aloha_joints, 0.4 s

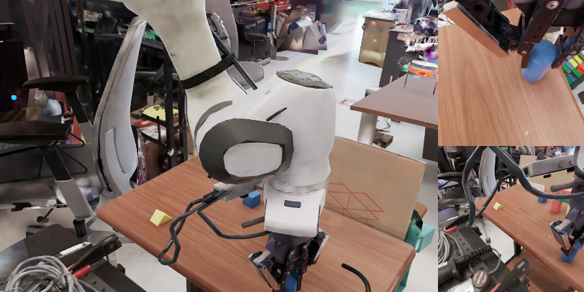R joints 8 26 -23 -136 25 159 69, 469 -163 52, 1 -1 -100, -96 26 -1, 31. Camera 52 -398 546, 66 60 -46, 67 -74 0
[0.141, 0.448, -0.408, -2.378, 0.443, 2.781, 1.199, 0.35]

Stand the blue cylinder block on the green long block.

[0.280, 0.251, -0.569, -2.369, 0.224, 2.592, 1.289, 0.00]
